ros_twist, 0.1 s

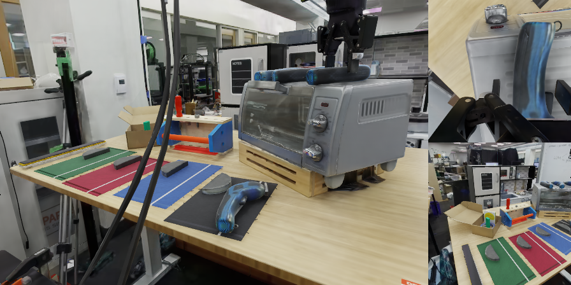R 641 -318 279, -2 1 -100, 66 75 0, 62. Camera -16 -410 305, 81 52 -28, 53 -85 -5

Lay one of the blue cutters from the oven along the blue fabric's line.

twist: {linear: {x: 0.002, y: -0.001, z: -0.025}, angular: {x: 0.00, y: 0.00, z: 0.00}}
gripper: {position: 0.062}
